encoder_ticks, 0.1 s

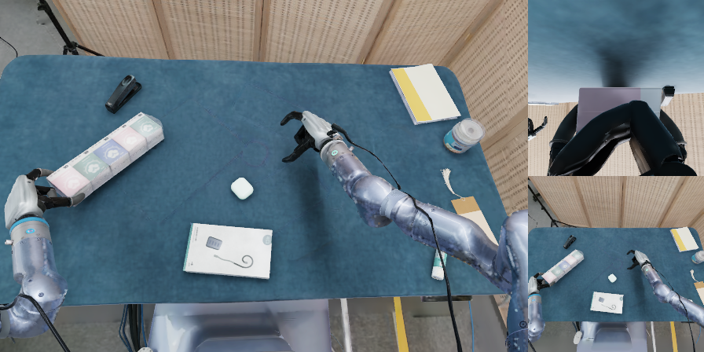R joints 54 -95 33 -65 -15 29 -31, 547 -84 90, -3 83 -55, 100 4 0, 92, tips -32 79 128, -40 160 130, -40 74 83, -54 73 72, -70 70 65. L joints -26 -89 -21 -89 20 75 1, 418 403 69, 70 -52 -48, 60 80 0, 70, tips 21 84 125, 35 148 135, 38 77 89, 45 79 65, 59 73 55. Camera 150 17 748, 42 -7 -91, 1 -100 8
2665,971,2419,1308,1882,2381,1692,92,-32,79,128,-40,160,130,-40,74,83,-54,73,72,-70,70,65,1748,1037,1813,1039,2279,2899,2062,70,21,84,125,35,148,135,38,77,89,45,79,65,59,73,55

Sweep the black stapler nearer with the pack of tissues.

2665,971,2419,1308,1882,2381,1692,98,-32,79,127,-40,160,130,-40,74,83,-54,73,72,-70,70,65,1768,1044,1794,1032,2237,2931,2065,24,21,84,125,35,148,135,38,77,89,45,79,65,59,73,55
